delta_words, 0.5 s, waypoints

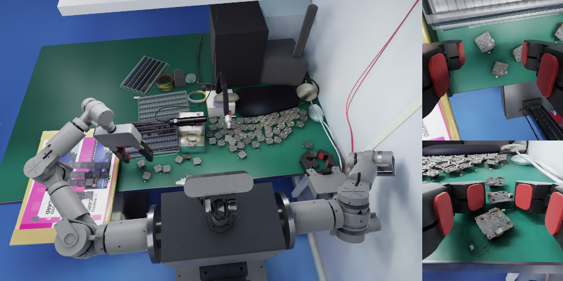R 517 1262 638, -8 34 94, 100 1 9, 20. L -404 1191 584, 14 99 1, 99 -14 -6, 106. Camera 1284, -2 87 50, 100 2 0

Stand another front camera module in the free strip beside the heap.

R up 15 near 5 tipaway 0 open 59 L left 1 down 3 near 2 tipaway 0
